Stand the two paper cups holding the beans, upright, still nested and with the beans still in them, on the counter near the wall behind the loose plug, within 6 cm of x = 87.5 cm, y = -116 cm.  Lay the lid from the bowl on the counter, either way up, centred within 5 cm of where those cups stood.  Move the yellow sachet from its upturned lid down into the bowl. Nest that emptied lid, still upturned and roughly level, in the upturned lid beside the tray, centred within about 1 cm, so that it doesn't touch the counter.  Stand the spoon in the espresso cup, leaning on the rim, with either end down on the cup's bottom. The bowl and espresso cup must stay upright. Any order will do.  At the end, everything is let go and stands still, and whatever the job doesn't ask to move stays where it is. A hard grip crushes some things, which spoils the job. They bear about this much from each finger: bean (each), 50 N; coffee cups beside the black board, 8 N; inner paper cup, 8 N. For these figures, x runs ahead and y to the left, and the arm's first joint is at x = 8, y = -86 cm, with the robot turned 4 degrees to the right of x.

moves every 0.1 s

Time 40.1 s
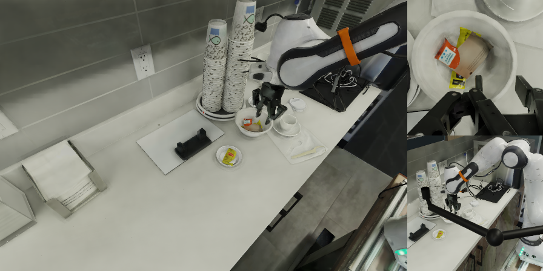C548 R559633388499600498559500419045e632508316

R481497476502487498500
R479498475502486498500
R474499472502484498500
R479499479502488498500
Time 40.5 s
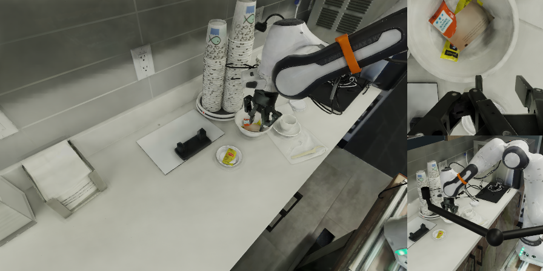C548 R551634379499600498569500428045e630508314

R477500479502487498500
R474501480502486498500
R469502477502484498500
R476503484502487498500
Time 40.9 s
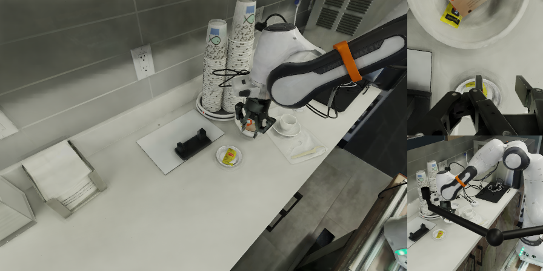C548 R543634371498600498578500438045e628508313

R474504483503487498500
R474504484503486498500
R473503484503486498500
R474503485502488498500
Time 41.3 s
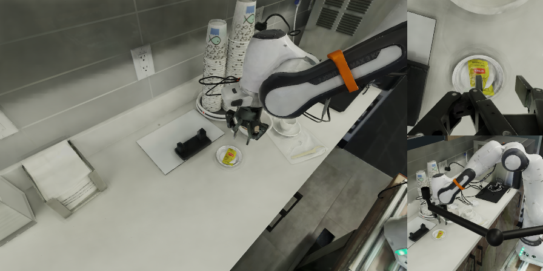C548 R536635363498600498586501448045e625509312

R482503492502491498500
R485502495502493498500
R488502497502493497500
R488501497502494497500
